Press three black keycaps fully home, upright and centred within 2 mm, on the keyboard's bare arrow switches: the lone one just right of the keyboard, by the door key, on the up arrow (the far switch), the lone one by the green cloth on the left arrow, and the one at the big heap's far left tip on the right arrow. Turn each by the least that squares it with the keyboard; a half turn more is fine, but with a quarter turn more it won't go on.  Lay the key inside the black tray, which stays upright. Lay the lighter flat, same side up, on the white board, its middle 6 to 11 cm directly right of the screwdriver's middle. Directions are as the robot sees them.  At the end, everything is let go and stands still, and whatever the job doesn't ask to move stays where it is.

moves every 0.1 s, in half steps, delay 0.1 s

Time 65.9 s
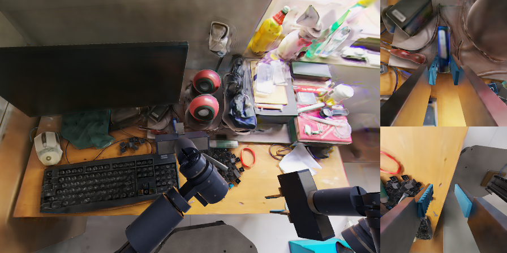C568 R582661246481598496521500402036e647628233 L510679309493585552599499514019e475626214

L498504504
L498502504
L498502504500502500490
L500502504
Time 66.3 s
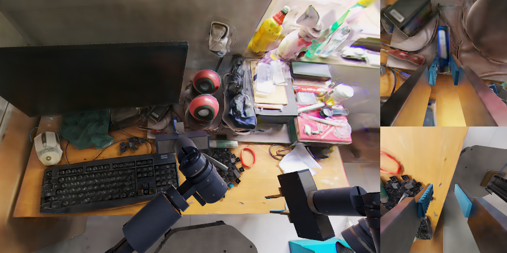C568 R582661246481598496521500402036e647628233 L510679310494585552599499514019e473625215

L500504502
L500504502e491490509
L500504500e489490509
L498502502
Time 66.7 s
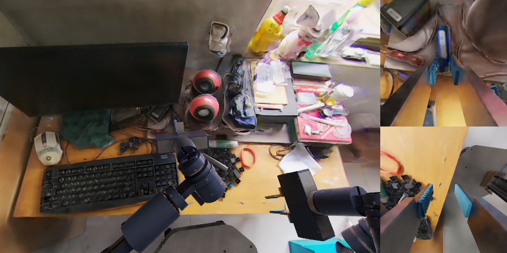C568 R582661246481598496521500402036e647628233 L510680311494585552599499513019e472624216

L500504502
L500504500
L500504500
L500504500
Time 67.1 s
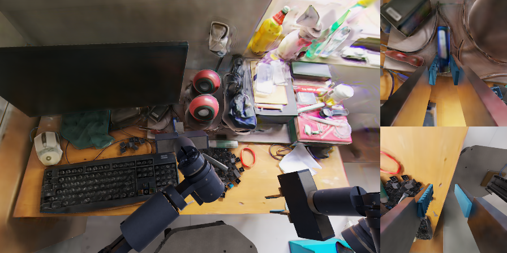C568 R582661246481598496521500402036e647628233 L509681311494585552599499513019e472624216

L500504500
L500506500
L500506500
L500504500
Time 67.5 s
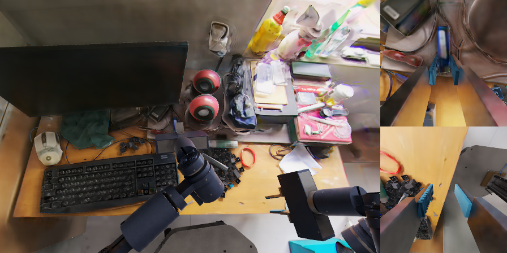C568 R582661246481598496521500402036e647628233 L510681311494585552599499513019e472624216

L500500500
hold
L500500500
hold
L500500500500500500514
L498500500500500500511
L500498498
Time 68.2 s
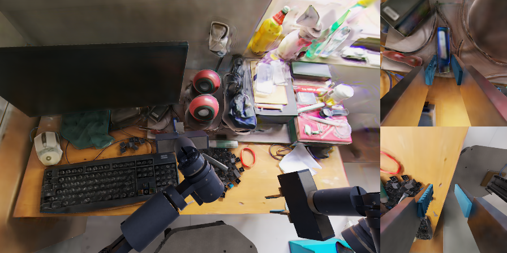C568 R582661246481598496521500402036e647628233 L510681311494585552599499513028e472624216

hold
L500484500
L500472500
L501464490498506502500
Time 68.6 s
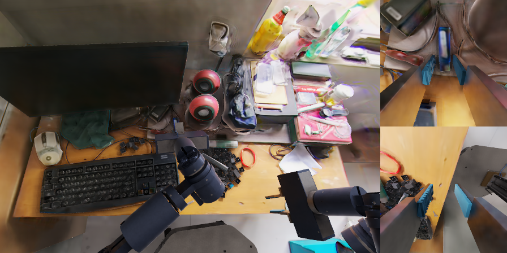C568 R582661246481598496521500402036e647628233 L509680311494585552599499513030e471624216

L502458478496512502500
L508476447491532505491
L513496417485550508491
L513508405483554510500
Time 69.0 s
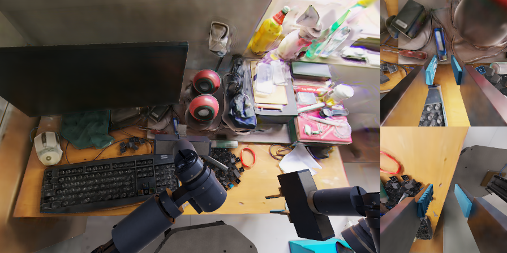C568 R582661246481598496521500402036e647628233 L511673302501588548600502494023e467626216

L515504401483556510500
L515504401481554510500
L514504399481556510500
L517502399483558508500e498520486
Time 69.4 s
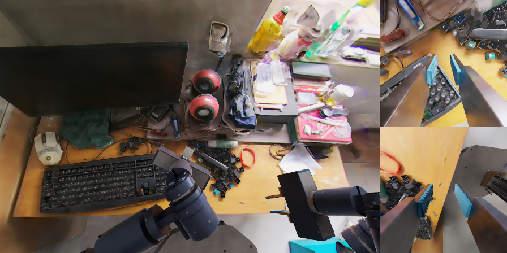C568 R582661246481598496521500402036e647628233 L515673281512594533588506452022e460630214

L516504399483558510500e510520485
L513508403481554510500
L515504407483554510500
L513512425487544509500
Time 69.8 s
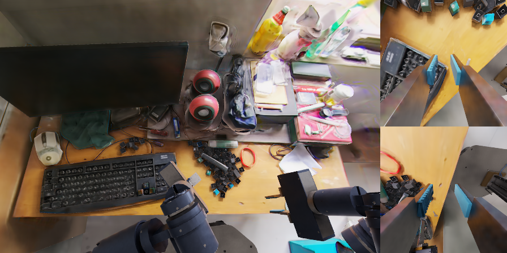C568 R582661246481598496521500402036e647628233 L518675259515598514558503419022e460633211

L508520445489532505500e520522482
L507530458494516501500e522536468
L508536467
L502530478
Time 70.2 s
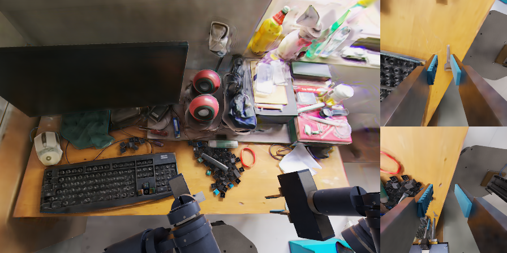C568 R582661246481598496521500402036e647628233 L520679248513599505540499408022e462637208

L501520488
L500510496e514516483
Le515510488
hold
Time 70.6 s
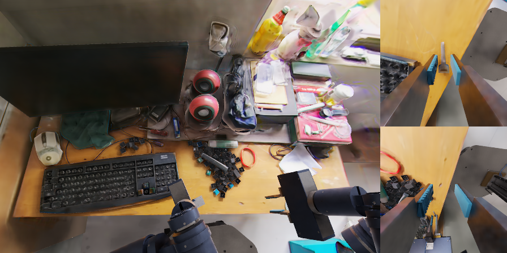C568 R582661246481598496521500402036e647628233 L520683246513599505541499409021e463640205

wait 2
L500502502
hold
L502502502
L502504504502502500500e519508488
L502504504e522510484
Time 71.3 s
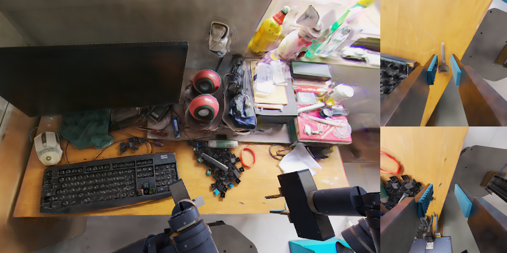C568 R582661246481598496521500402036e647628233 L520684246513599506540500408021e464641204

L502504500
L500504500
L500506500
Le515504492
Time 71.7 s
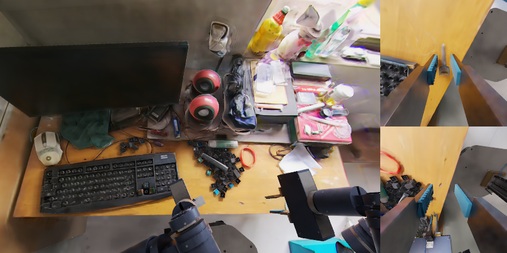C568 R582661246481598496521500402036e647628233 L520684246513599506540500408021e466642202

Le517506490
L500504500
L500506500
L500504500
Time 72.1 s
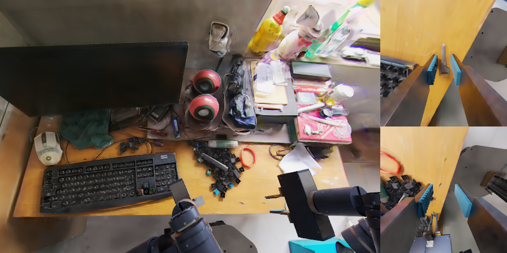C568 R582661246481598496521500402036e647628233 L520685246513599506540500408021e468643200

L500504500
L500504502
L500504502
L500504500e513504491
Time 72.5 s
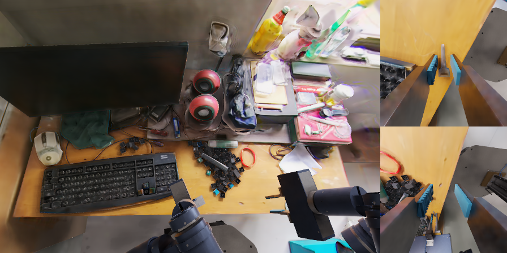C568 R582661246481598496521500402036e647628233 L521685246514599506540500408021e468643200

L502504500e513504491
L502504500
L500500500
hold
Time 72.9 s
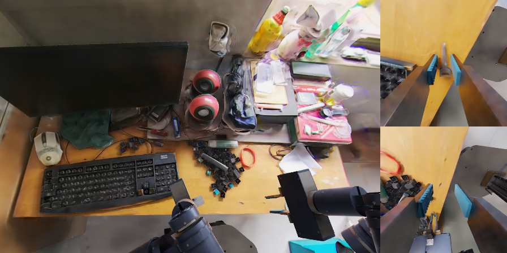C568 R582661246481598496521500402036e647628233 L520686246513599506539501408021e469644199

L500500500
hold
L500502500
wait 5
L500502500500500500484
L500502500500500500484
L500500498
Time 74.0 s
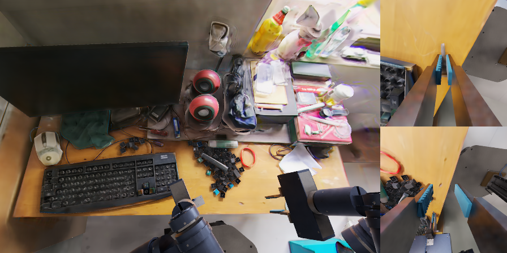C568 R582661246481598496521500402036e647628233 L520686246513599506539501408007e469644199

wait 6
L502486500
L506470501
L533476496500516500500
L558488488500532500500
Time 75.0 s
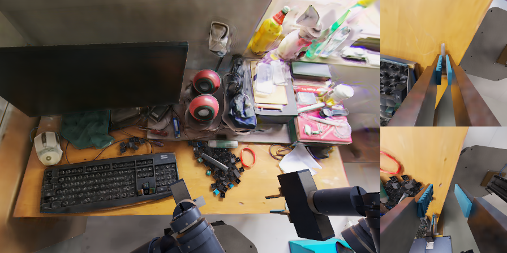C568 R582661246481598496521500402036e647628233 L522683246513599505538500407007e471643200

L555494490500530500500
L547498491500524500500
L531508495500514500500
L512516497
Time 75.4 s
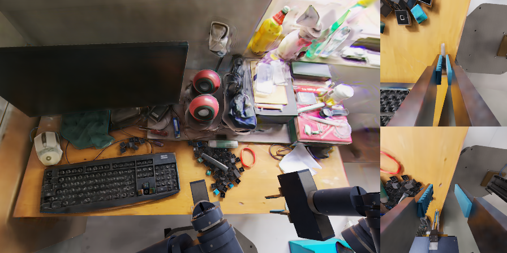C568 R582661246481598496521500402036e647628233 L532682243514599502519500402007e475639203

L504518498
L502518500
L500510502
hold
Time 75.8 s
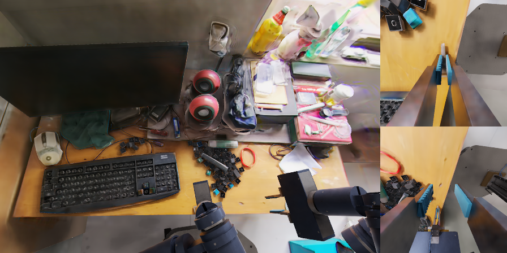C568 R582661246481598496521500402036e647628233 L534685243515599502518499402007e476639202

hold
hold
L500500500500502500513
L500500500500502500513
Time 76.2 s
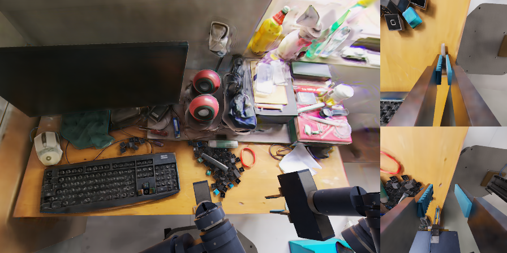C568 R582661246481598496521500402036e647628233 L534685243514599502518499402011e476640202

hold
L500498500
L500482500
L500470500
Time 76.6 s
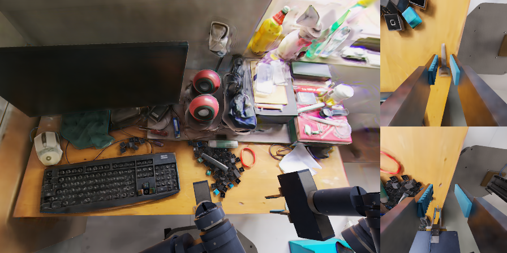C568 R582661246481598496521500402036e647628233 L534685243514599502517500401020e476639203

L498454500
L498442500
R482504500500502500485 L473456505502482498500
R466510498500502498485 L449472508506464497500
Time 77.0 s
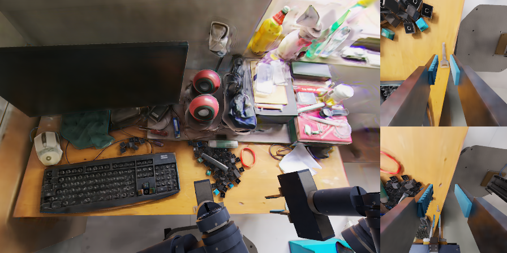C568 R582661246481598496520500402031e646628233 L532675243514599503519500402020e477637204

R440518497500502496495 L420486509509452495500
R418524497500504496500 L402492509509442493500
R404528495500504496500 L396496510509438493500e439538471
R398532494501504494500 L398496511509438493500e441530473
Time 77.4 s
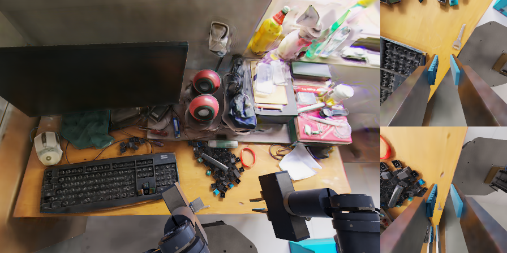C568 R568666245484599496518499402022e635626232 L515671246516598515556504417020e470644199

R396532494501504494500e406476473 L396494510509438493500
R394530492500506496500e405472467 L396494512509436493500
R412534494500506496500 L398494511509438493500
R426534496502502496500 L396494510509438495500
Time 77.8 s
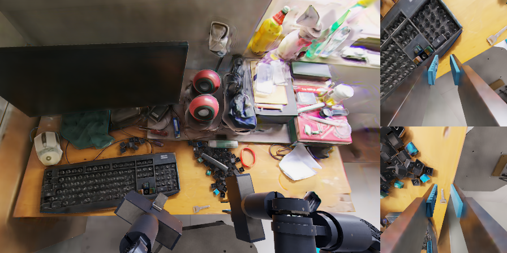C568 R546673244487599497513499401022e617620227 L493670249510595528589504454020e460650193

R448538496 L404496509509442495500e462512478
R462540496 L413496508509446495500e464510482
R476534497 L429496506506458497500
R486524496 L441496505504466496500
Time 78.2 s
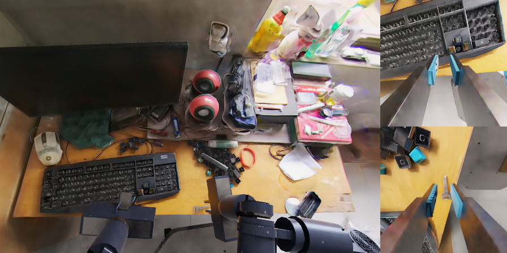C568 R535681244489599499513500401022e608617222 L473669251500593537600502496020e454652188

R494512499 L461496504504478496500
L478498501502486498500
Re503492508 L490500501500494500500
Re503492508
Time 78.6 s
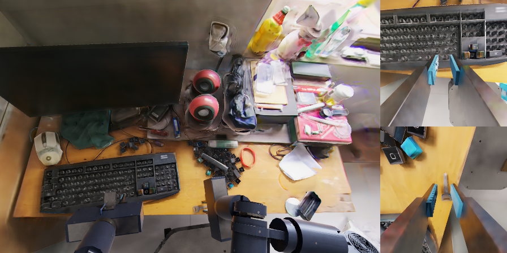C568 R534683244489599499513500401022e607617221 L465668251496592539599500511020e453653186

hold
hold
hold
hold
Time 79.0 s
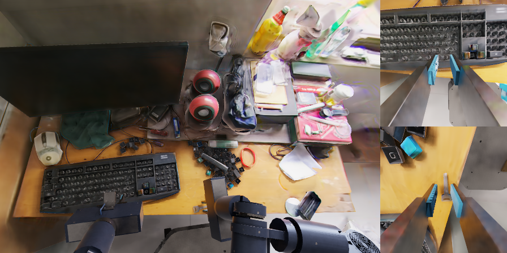C568 R534683244489599499513500401022e607616222 L465668251496592539599500512020e453653186

R500500498
R500502498500496500500
R498504498
R498504496500496500500
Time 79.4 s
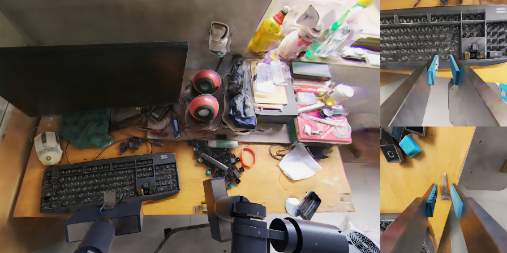C568 R534684244489599499514500401022e607616222 L465668251496592539599500512020e453653186

R500504496
R500502498500496500500
R498504498
R498506498
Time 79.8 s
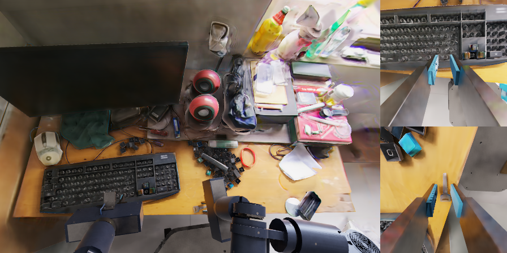C568 R534684244489599499516501401022e607616222 L465668251496592539599500512020e453653186

Re501490508
R500502500e503490508
R502502502
R500504498
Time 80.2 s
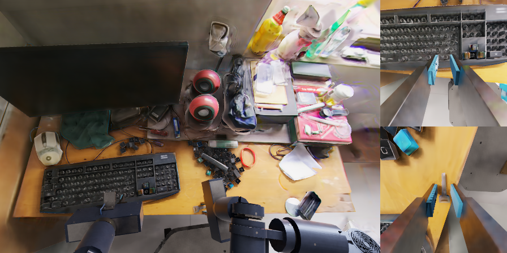C568 R534685243489599498517500401022e607615222 L465668251496592539599500512020e453653186

R500504500
R500504500
R500504500
R500504498
R500504498
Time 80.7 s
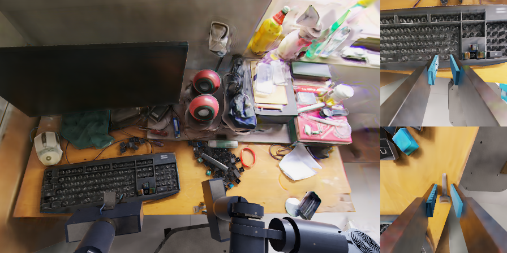C568 R534686243489599498517500401022e607616222 L465668251496592539599500512020e453653186

R500506500
R500506500
hold
R500500500
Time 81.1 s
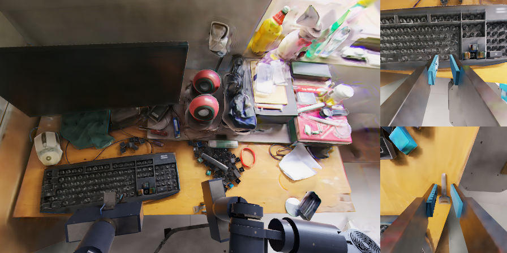C568 R534686243489599498517500401022e607616222 L465668251496592539599500512020e453653186

hold
R500500500
R502498500
R502496498
hold
R500502500
R500504500
hold
hold
hold
hold
R500502500
R500504500
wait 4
R500500500500500500484
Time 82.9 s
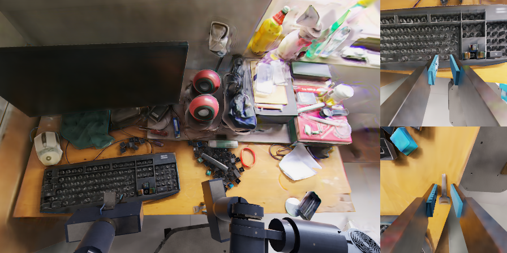C568 R534686243489599499517501401022e608616222 L465668251496592539599500512020e453653186

R500500500500500500484
R500500498
hold
hold
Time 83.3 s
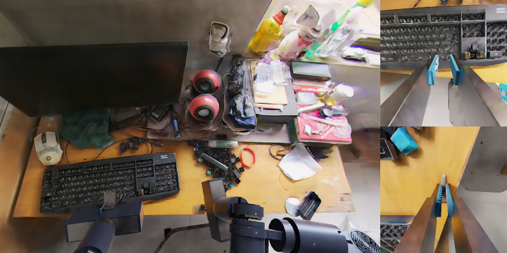C568 R534686243489599499517501402007e608616223 L465668251496592539599500512020e453653186

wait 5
R508488503
R516476504
R527462507
R537452508
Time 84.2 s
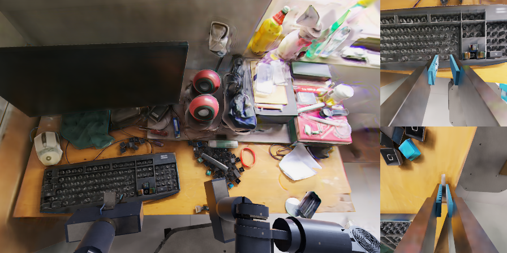C568 R536683243489599499517501402007e610616224 L465668251496592539599500512020e453653186

R553462514500496500500
R564472517500490500500
R580486521500484500500
R590496526500480500500
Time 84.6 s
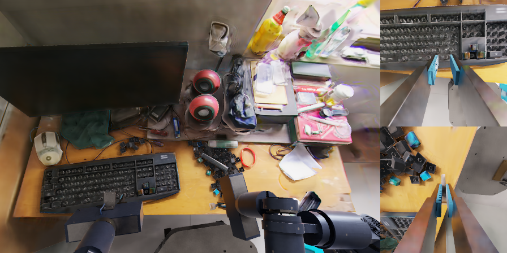C568 R548675246488599498523501403007e620618230 L465668251496592539599500512020e453653186

R596500527500482500500e568538508
R594500525500482500500e563538499
R594500523500482498500
R592500525500482498500
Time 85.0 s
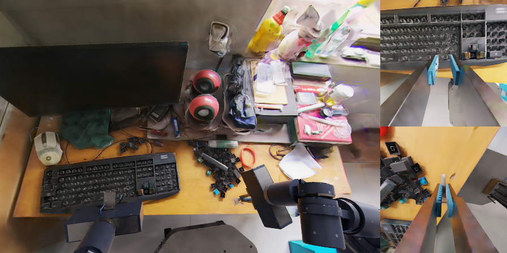C568 R568674251489599496538501407007e636625233 L465668251496592539599500512020e453653186

R592500523500480500500
R596498519500482500500
R596496507500482500500e564524487
R597496499500480500500e562526483
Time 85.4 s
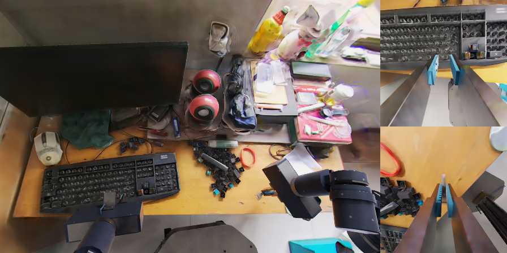C568 R588674255490599495552501414007e652627234 L465668251496592539599500512020e453653186

R594496489500482500500
R595494483500482498500
R589494476500480498500
R590494474498482500500
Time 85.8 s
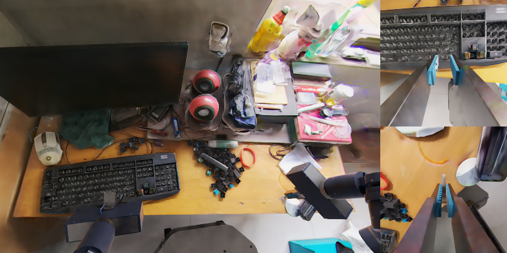C568 R608672252492599494564500423007e666631230 L465668251496592539599500512020e453653186

R577498477498486500500
R563504479500490500500e569492482
R555508480e567490479
R550512482
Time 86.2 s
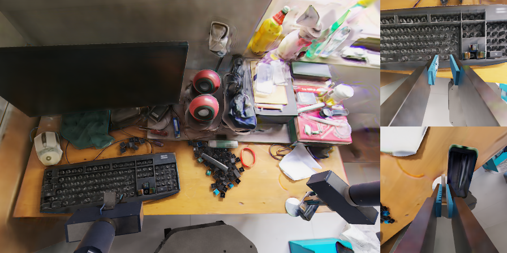C568 R624672247492599492571500430007e680631226 L465668251496592539599500512020e453653186

R534510488
R519506492
R509504495
Re510492501
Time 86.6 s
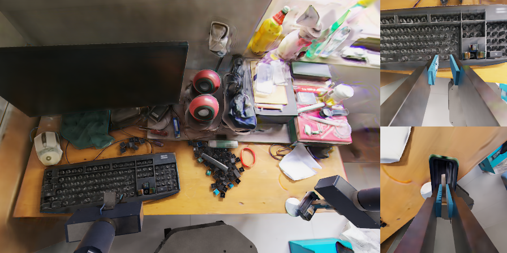C568 R631674245493599492571499430007e687631222 L465668251496592539599500512020e453653186

Re508492503
hold
hold
hold
